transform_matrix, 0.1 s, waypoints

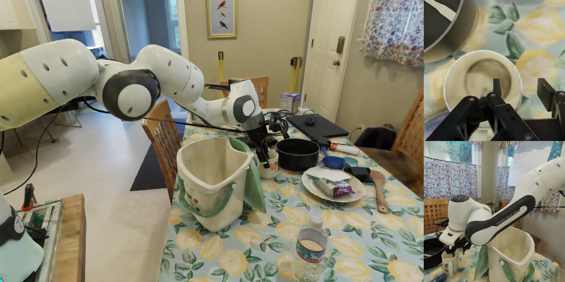R 814 154 85, 26 -19 -95, -62 -79 -1, 44. Camera 296 -517 598, 35 83 -44, 91 -41 -5
matrix: 0.740 -0.619 0.264 0.814 -0.589 -0.785 -0.191 0.154 0.326 -0.014 -0.945 0.085; gripper: 0.044

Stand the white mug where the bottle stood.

matrix: 0.759 -0.599 0.256 0.818 -0.566 -0.801 -0.196 0.150 0.323 0.004 -0.947 0.080
